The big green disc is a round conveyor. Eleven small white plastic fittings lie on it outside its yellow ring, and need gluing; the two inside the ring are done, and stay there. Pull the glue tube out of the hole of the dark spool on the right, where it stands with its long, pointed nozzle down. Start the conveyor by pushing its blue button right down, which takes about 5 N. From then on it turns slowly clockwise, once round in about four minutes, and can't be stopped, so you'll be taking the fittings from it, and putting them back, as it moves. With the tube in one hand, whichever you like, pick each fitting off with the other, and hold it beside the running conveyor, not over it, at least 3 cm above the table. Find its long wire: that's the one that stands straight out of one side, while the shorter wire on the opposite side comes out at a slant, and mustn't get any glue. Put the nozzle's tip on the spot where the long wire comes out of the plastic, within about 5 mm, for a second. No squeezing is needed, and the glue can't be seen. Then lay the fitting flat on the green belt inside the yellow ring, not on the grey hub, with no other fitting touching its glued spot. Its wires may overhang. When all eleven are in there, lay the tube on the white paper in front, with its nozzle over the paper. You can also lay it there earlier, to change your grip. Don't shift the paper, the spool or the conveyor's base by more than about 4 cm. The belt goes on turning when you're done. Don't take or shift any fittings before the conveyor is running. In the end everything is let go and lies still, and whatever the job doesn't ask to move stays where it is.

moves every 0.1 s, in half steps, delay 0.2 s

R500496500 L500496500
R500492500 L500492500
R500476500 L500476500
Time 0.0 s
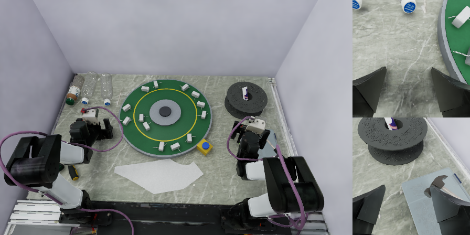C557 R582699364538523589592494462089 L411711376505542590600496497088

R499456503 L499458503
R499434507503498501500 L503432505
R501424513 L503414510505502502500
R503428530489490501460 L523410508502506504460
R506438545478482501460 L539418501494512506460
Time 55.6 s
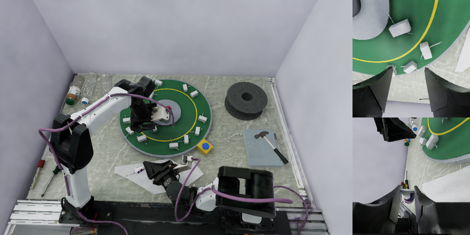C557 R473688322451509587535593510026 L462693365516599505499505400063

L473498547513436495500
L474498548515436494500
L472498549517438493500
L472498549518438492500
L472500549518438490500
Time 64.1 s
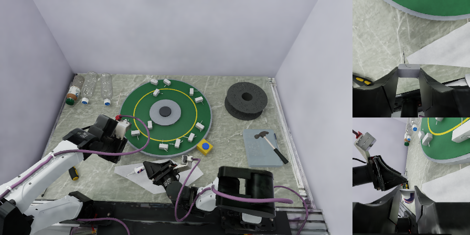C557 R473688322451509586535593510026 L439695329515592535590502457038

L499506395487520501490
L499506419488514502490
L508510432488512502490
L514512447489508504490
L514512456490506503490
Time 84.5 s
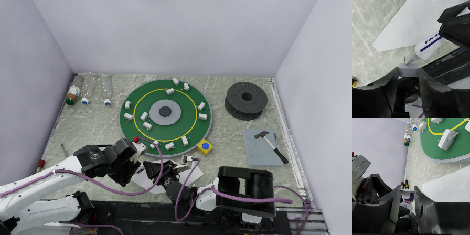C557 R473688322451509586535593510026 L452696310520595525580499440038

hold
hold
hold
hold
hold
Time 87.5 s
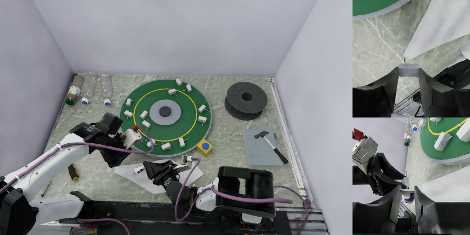C557 R473688322451509586535593510026 L442696328523596514554499416038

L544502563494560489490
L544502556492558490490
L548502549491558489490
L548504542490558490490
L552506536487556489490
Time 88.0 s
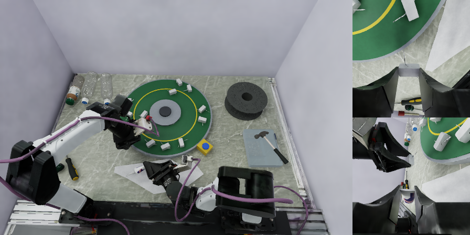C557 R473688322451509586535593510026 L449696344528596508528500404038

L553506530487556489490
L559506524486556487490
L563504520486558487490
L569504517485558485490
L575506511483558486490
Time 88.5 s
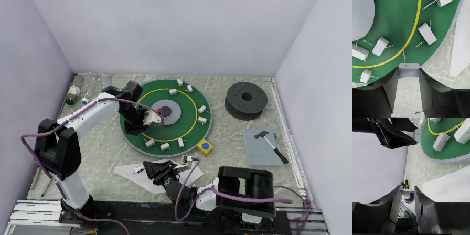C557 R473688322451509586535593510026 L460695361533594499496501400038

L573516501483556486490
L567522493482556485490
L546534475482544487490
L528540468483534489490
L515544460482522492490
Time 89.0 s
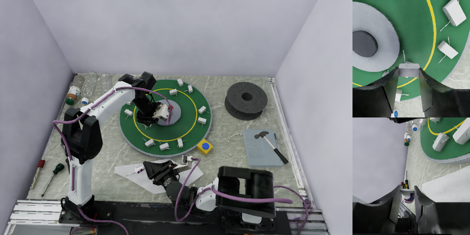C557 R473688322451509586535593510026 L473697372537593490466503406038

L510544460483516494490
L507546459484510495490
L507546462484508495490
L508538464484508495490
L508530466485508494490
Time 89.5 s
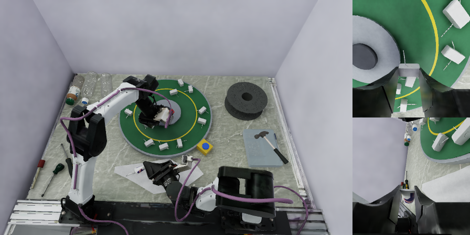C557 R473688322451509586535593510026 L475702371537592486458503409038

L507528467484506495490
L505526463484506495490
L505524463482506496490
L502522462482506496490
L502522462482506496490
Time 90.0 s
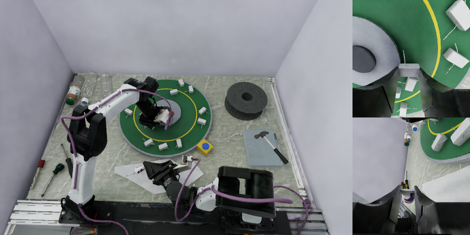C557 R473688322451509586535593510026 L475704372537592486457504410038

L502520462482504496490
L502518462482504496490
L500518466485504497490
L497512474487504498516
L498506483493502499516
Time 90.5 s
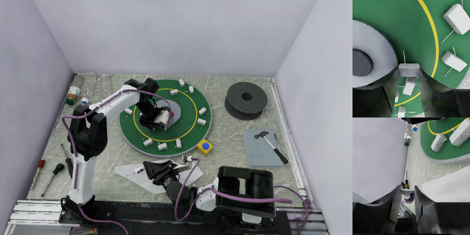C557 R473688322451509586535593510026 L475705371538591484456502410038

L498502488493500499516
L494502494
L496492500
L497484504
L498456505
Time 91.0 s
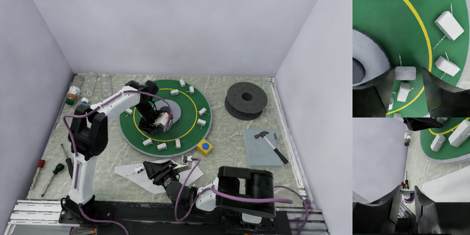C557 R473688322451509586535593510026 L475707367539589478455497411053

L500432509
L504416511506498499500
L506416506506496499500
L517436489506486499500
L528446476506474499500
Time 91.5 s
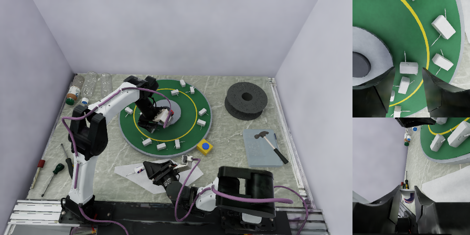C557 R473688322451509586535593510026 L476700367539589477455497411053

L550450463509466495510
L570444457514460492510
L581446465519456489507
L581454473520454487500
L560462497519460489500
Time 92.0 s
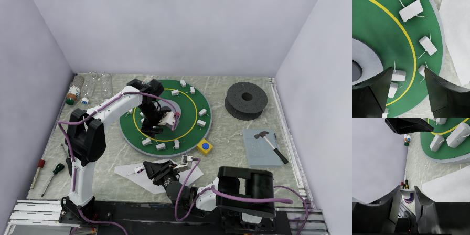C557 R473688322451509586535593510026 L481697357539589477465492407063

L550470507519462489500
L544472514522464490500
L540472510522466490500
L539466513522470490500
L539464517524472489500
